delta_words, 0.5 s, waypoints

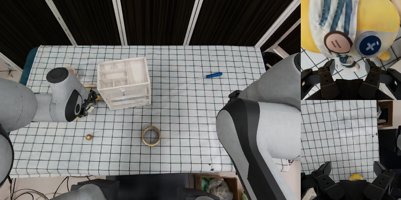R 261 557 148, 0 100 0, -11 0 -99, 85. L -296 817 278, 0 100 -1, 54 1 84, 59. Camera 870, 1 93 37, 100 -1 0

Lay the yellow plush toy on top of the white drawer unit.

R right 0 L right 1 near 1 tipaway 0 close 4
